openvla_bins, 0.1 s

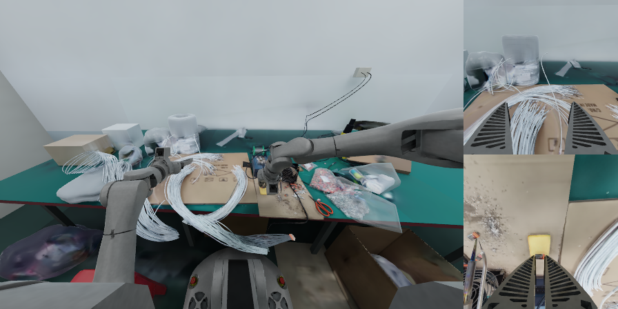R 182 178 747, 3 51 86, -100 -2 4, 16. L -290 31 733, 0 -17 99, 100 -1 0, 118. Base. Camera 573, -1 -86 -50

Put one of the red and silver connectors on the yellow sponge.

127 127 129 129 128 128 20 128 128 128 128 128 128 252 128 128 128
